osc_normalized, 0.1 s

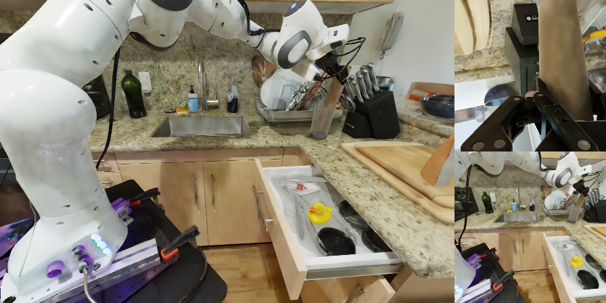R 884 -205 268, 74 -29 -60, 51 83 23, 43. Camera 26 -439 346, 62 63 -46, 71 -70 0

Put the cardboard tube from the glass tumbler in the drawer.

[-0.007, 0.001, 0.054, 0.000, 0.000, 0.000, 0.90]
